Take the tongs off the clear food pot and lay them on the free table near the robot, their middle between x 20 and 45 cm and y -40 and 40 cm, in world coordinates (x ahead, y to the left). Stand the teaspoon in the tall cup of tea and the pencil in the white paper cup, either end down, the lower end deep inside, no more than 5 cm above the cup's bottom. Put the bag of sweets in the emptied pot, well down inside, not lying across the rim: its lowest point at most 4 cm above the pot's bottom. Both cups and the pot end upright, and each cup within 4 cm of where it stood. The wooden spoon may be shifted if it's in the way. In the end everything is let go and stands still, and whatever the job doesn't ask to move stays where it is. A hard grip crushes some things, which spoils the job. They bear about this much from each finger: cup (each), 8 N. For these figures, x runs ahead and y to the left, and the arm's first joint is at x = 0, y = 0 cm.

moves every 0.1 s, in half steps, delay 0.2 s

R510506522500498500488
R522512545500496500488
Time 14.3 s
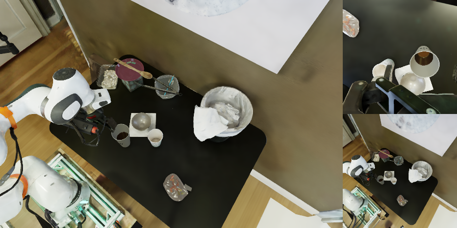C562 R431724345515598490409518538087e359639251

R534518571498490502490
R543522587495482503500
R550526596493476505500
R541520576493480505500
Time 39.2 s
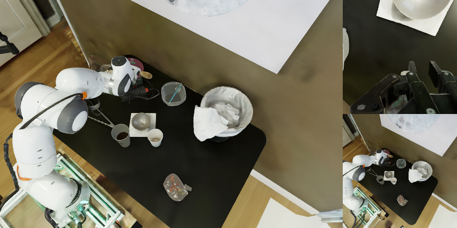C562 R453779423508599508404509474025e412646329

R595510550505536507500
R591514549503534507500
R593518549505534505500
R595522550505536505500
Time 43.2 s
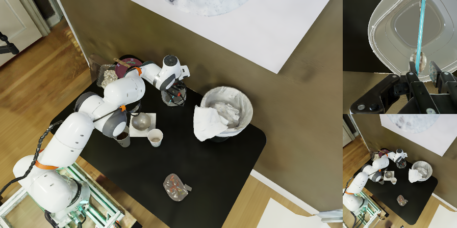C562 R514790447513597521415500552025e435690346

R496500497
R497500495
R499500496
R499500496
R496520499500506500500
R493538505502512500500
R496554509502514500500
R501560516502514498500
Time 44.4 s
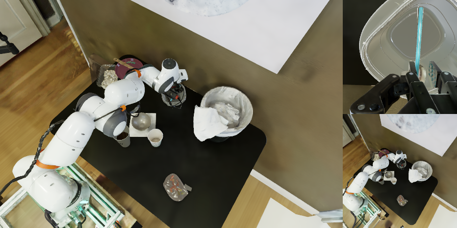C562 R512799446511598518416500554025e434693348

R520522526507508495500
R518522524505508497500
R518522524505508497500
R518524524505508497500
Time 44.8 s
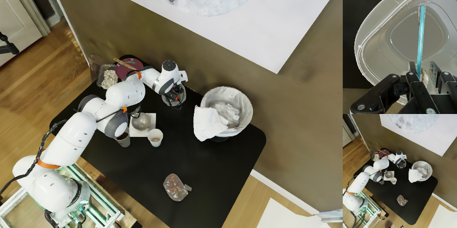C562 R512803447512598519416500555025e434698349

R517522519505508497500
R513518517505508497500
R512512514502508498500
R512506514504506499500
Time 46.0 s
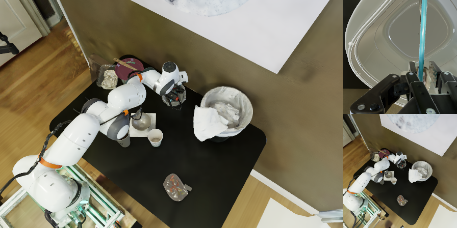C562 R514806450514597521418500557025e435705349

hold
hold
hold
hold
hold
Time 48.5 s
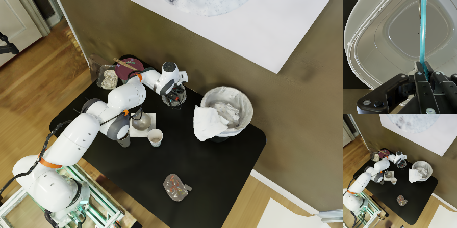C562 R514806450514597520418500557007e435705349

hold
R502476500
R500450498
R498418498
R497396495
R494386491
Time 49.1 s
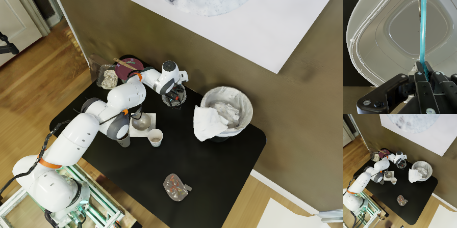C562 R515803451515597520418500557007e435703349

R488384486
R485388473499496506493
R482392464501492506493
R478402441510478512493
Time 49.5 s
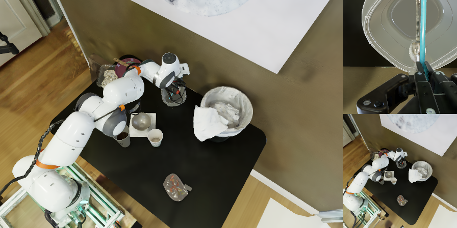C562 R516787451516596522418500557007e434691347

R472412420518466515493
R470428405527460517493
R470438397532458516493
R470456415527466511493
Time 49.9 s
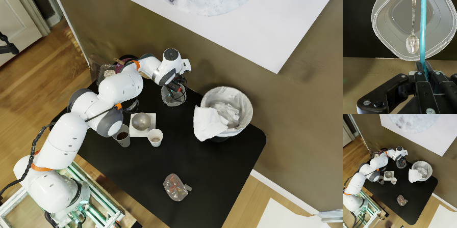C562 R514774447512596526415496553007e433678342

R468462417525468507493
R465462423528468503493
R472470440526474503493
R478468431528474501493
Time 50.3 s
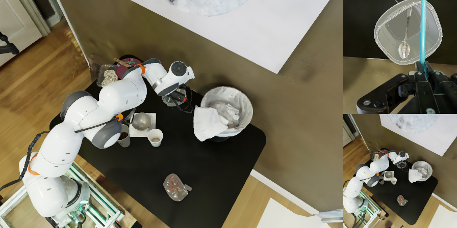C562 R510766433498592540408483534007e437662326

R483466424529474499493
R491468435527478499493
R493468428527478497493
R491466425527478495493
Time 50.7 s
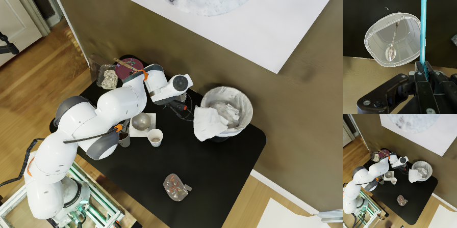C562 R504763423489586549405477520007e437655316

R491468435525480494493
R490468429526480492493
R489468425526478492493
R488466429526478492493
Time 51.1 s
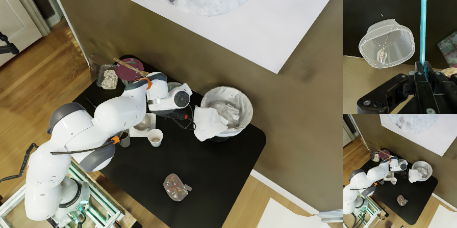C562 R500762412484581556403476507007e437650306

R489466425526478490493
R487466423527476487493
R487466423527476487493
R486468422527476485493
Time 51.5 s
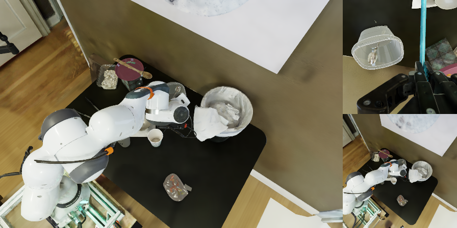C562 R496762401480578560403477496007e435646299

R487470423528476483493
R487470425528476481493
R488472429528478481493
R493474438528480481493
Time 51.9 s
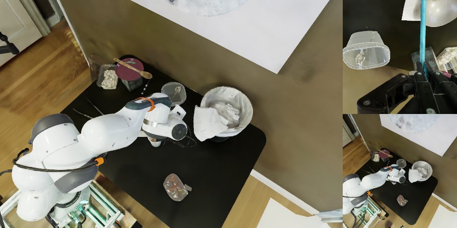C562 R489763385474573563403483481007e430641291

R499472449526482482493
R506470465526486482493
R517466483523490486493
R521464494521494487493
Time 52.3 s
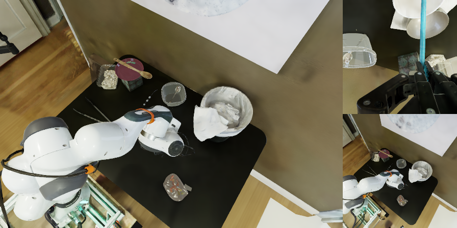C562 R483766373471570566405489470007e426638288

R527464499519496487493
R528464503516498489493
R530464503516498489493
R532464504516500491493
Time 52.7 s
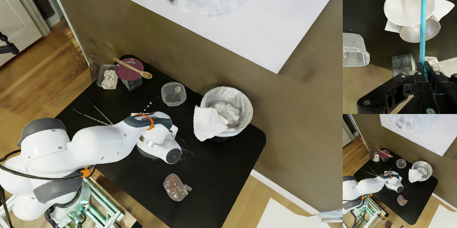C562 R480767368470568566406492466007e424638286

R534462504516500491493
R536464504516500491493
R537462507516500489493
R541460511516500491493
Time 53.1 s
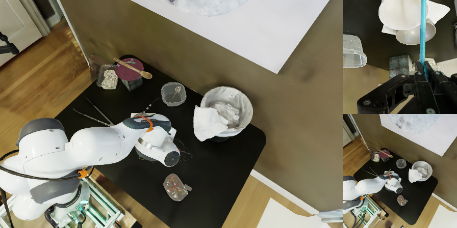C562 R478768365470568566407493465007e423637286

R542460516516500491493
R543458520516502491493
R545458520516502491493
R545458520516502491493
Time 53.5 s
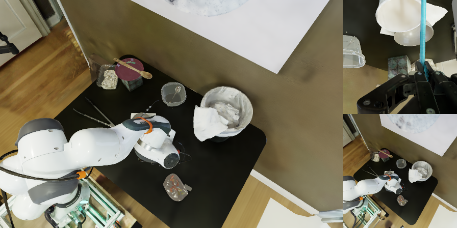C562 R477768364469568566407493464007e423637286

R545458520516502491493
R544462518514500492493
R534472514509500494493
R521486510507500497493
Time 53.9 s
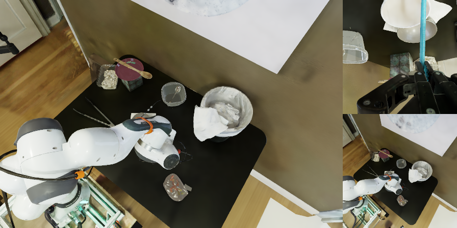C562 R478767364471567568407496464007e422636286

R507498505
R500506502
R498508502
R498508502
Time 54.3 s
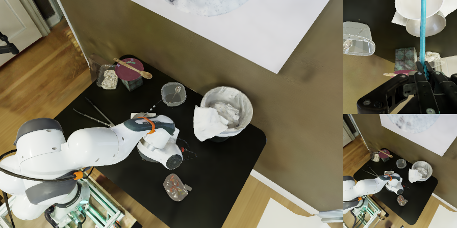C562 R483762366473565571407500464007e422636285

R498508502
R498508502
R500506502
hold
hold
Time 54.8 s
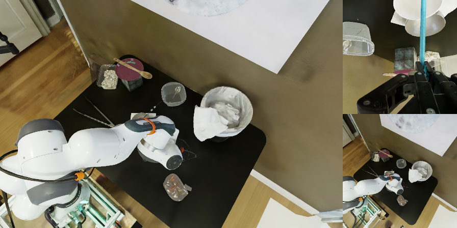C562 R483763366473564572407500464007e423637285

hold
hold
hold
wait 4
R493506517
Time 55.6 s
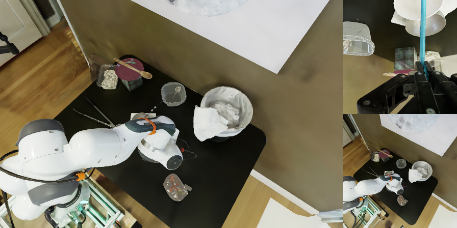C562 R483763366473564572407500464007e423637285

R485512536
R480532545
R479548549
R485566536
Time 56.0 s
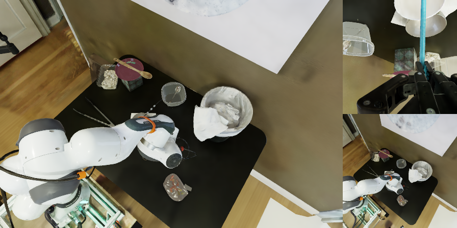C562 R482764368473565571407500464007e424637286

R492576521
R498582510
R505580507
R507560507
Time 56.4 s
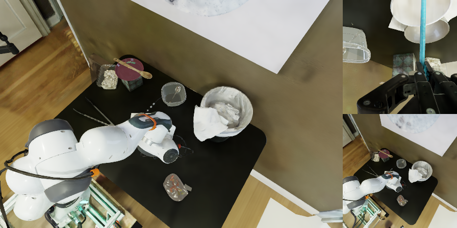C562 R479772373473566569407500463007e429640287

R508552510
R508542510
R506538509
R504530509
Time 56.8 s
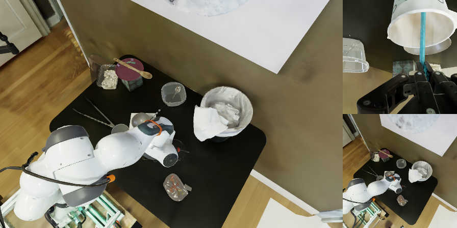C562 R479783372472566570407499464007e438647285

R504526509
R504520509
R505518507
R505512507
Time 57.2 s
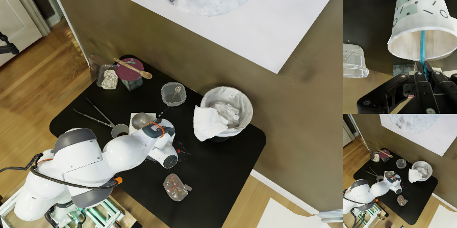C562 R479788373472565570407499464007e442651285

R505512505
R505512505
R503514505
R503510507
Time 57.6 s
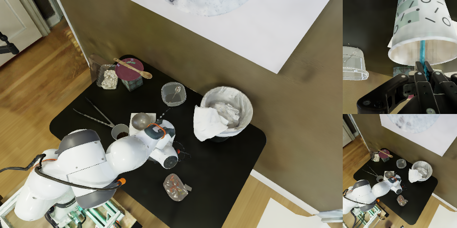C562 R479791373472565571407499464007e444652284

R503506507
R503500507
R503498505
R503496505
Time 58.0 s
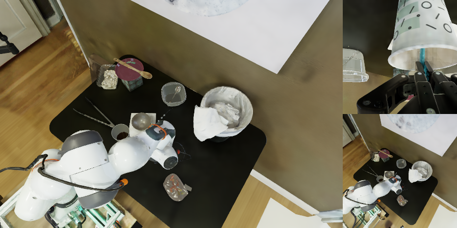C562 R479793373472565571407499464007e445654284

R503496505
R502498502
hold
hold
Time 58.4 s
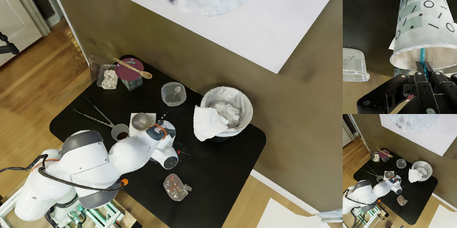C562 R480792373473565571407500464007e446654284

hold
R498500500500500500519
R498500500500500500519
R498500500500500500518
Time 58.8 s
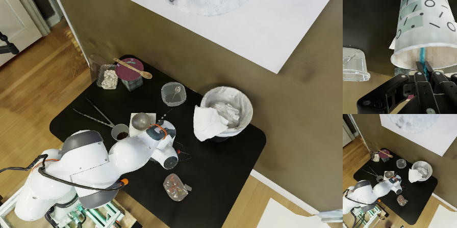C562 R480792373473565571407500465007e446654284

R498500500500500500509
hold
hold
hold
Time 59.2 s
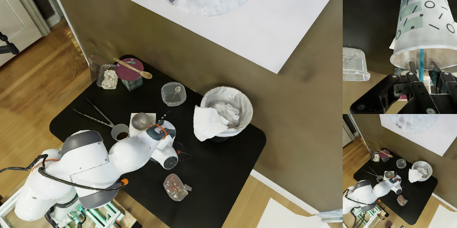C562 R480792374473565571406500465026e445654284

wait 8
R506484481
R513466464
R520442443
R523418427
R520402424498498502516
R511394429496496501516
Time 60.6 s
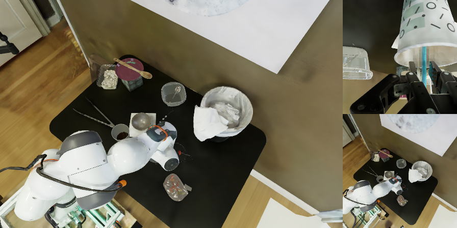C562 R483790371474564572406501466026e444652283

R504402466491498504514
R502412500489502506500
R502430537484506509500
R503442562482510511500
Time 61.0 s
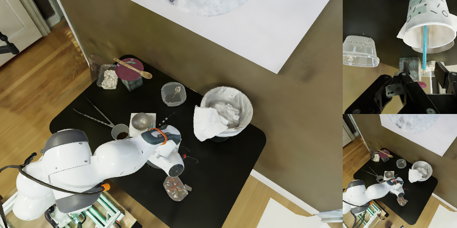C562 R488777364475563574406503466042e436645282

R508450579479512513500
R512464559482512509500
R520472560482514509500
R528478562480516509500
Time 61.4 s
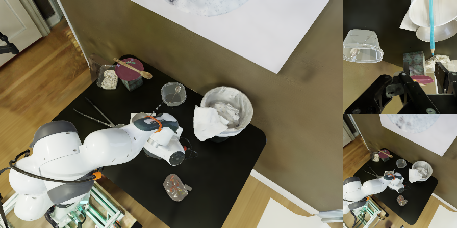C562 R488769373475566571405497470042e431641287

R534478573480520511500
R529482562482516509500
R532488571484518509500
R536498573484520509500
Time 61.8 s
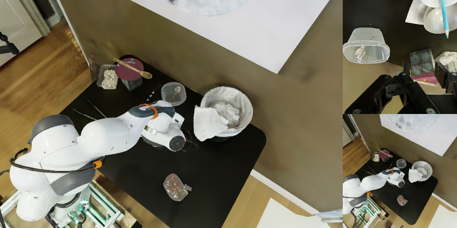C562 R490765383478570568403492476042e430641291

R542502581482522509500
R539506568486518508500
R540510572486520508500
R543512575484522507500
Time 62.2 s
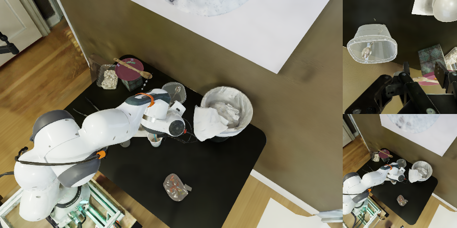C562 R493763394481574564402488485042e431643296

R550516582482524509500
R543514567486518508500
R544518573487520506500
R546524573485524505500
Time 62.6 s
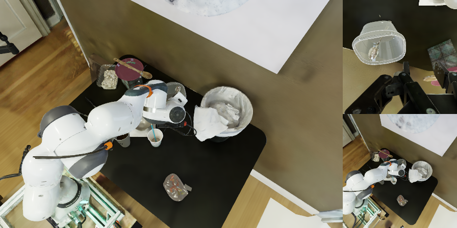C562 R496764405484578561401485493042e434646302

R551528578481526505500
R551534588481528503500
R552538593480530500500
R551542588482530501500
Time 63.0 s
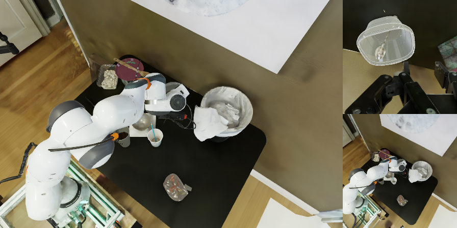C562 R499765414487580558401483502042e436650309

R554548587480532498500
R556554585480532498500
R555554577480532496500
R555562577479534494500
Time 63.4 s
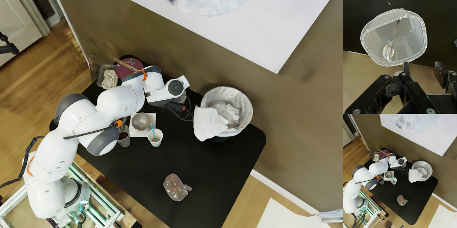C562 R503770429494586551403484516042e436658322

R556568575479536494500
R551564566481534494500
R546566559481534493500
R542564548481534493500
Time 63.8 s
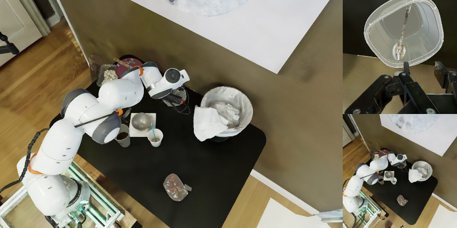C562 R508776440503590543406488531042e435667334

R540560538481532493500
R535552531483528495500
R533548522487522496500
R532542514489518496500
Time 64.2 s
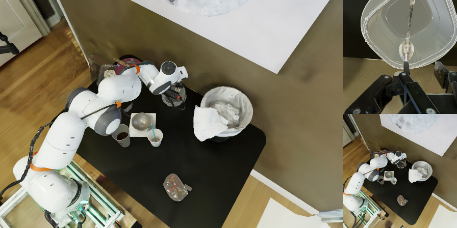C562 R511784448512593536411494544042e432677343

R530540505490516498500
R526536501490514498500
R524534500492512499500
R520534500492512499500
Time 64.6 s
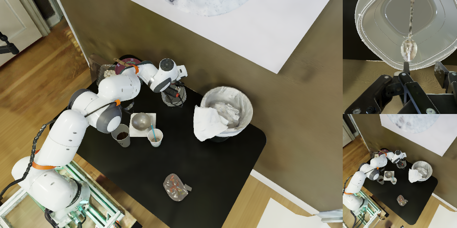C562 R512788452515593533413497550042e430684348

R519534497492512499500
R517530495492510499500
R516524491492510499500
R516520489492508499500
